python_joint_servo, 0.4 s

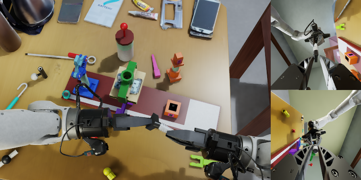R joints -8 -43 -61 -100 -39 0 -66, 288 -24 163, 12 99 7, -7 -7 100, 15. L joints 27 -33 29 -94 61 -6 60, 307 37 164, 10 -99 7, 30 -4 -95, 27. Camera 92 42 834, 40 4 -91, 11 -99 0
right.servo_j([-0.135, -0.743, -1.063, -1.746, -0.688, 0.008, -1.147])
right.gripper.move(0.015)
left.servo_j([0.468, -0.572, 0.503, -1.634, 1.064, -0.101, 1.042])
left.gripper.move(0.027)

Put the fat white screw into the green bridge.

right.servo_j([-0.136, -0.743, -1.062, -1.746, -0.688, 0.008, -1.146])
right.gripper.move(0.000)
left.servo_j([0.468, -0.582, 0.499, -1.647, 1.057, -0.093, 1.023])
left.gripper.move(0.000)
